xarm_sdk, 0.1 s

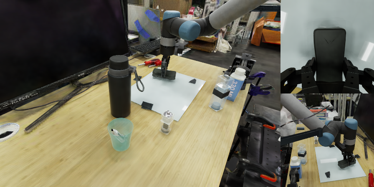R 641 -184 42, 0 0 -100, -30 95 0, 45. Camera 303 581 450, 45 -70 -56, -83 -56 4
arm.set_servo_cartesian([641.0, -184.2, 42.3, 179.9, -0.3, -162.5])
arm.set_gripper_position(447)

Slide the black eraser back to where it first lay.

arm.set_servo_cartesian([561.4, -150.1, 37.2, 179.8, -0.3, -162.5])
arm.set_gripper_position(246)
